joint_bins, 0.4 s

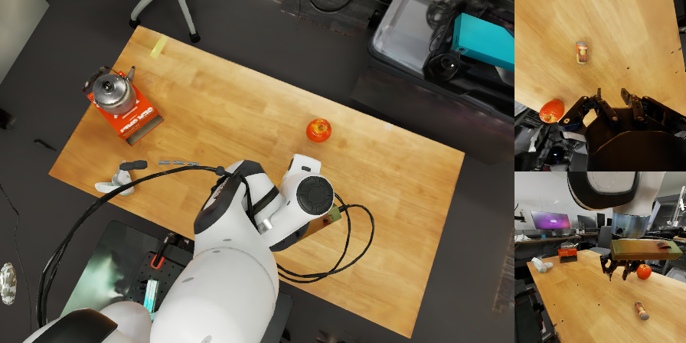R joints -58 10 40 -146 11 158 -81, 459 -119 106, 12 14 -98, -78 63 -1, 47. Camera 294 -115 990, 21 9 -97, 41 -91 0

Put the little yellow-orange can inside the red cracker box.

113 149 112 150 125 121 105 169
